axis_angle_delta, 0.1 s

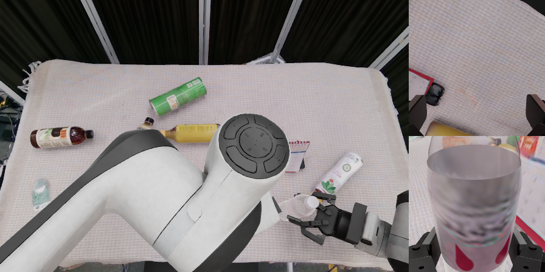R 341 -248 111, 33 87 -37, 94 -35 0, 55. L 334 -23 311, 1 2 -100, -52 86 1, 85. Camera 243 13 867, 36 2 -93, 8 -100 1

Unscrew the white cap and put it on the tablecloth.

right position: 0.0 0.0 0.0; rotation: 0.15 -0.37 -0.92 0.1; gripper: 1.5
left position: 0.5 -4.7 -0.8; rotation: -0.07 0.10 -0.99 9.5; gripper: 8.2
